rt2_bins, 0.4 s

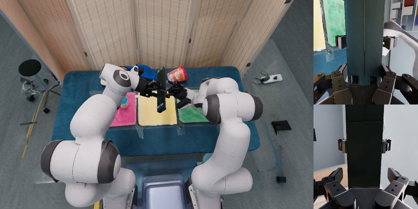R 491 -8 353, 0 83 56, 0 -56 83, 85. L 444 7 361, 0 -82 -57, 1 -57 82, 58. Camera -138 36 1228, 50 -1 -86, -1 -100 0

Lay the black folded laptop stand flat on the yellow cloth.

0 129 128 127 130 126 128 173 128 128 128 128 128 128 201
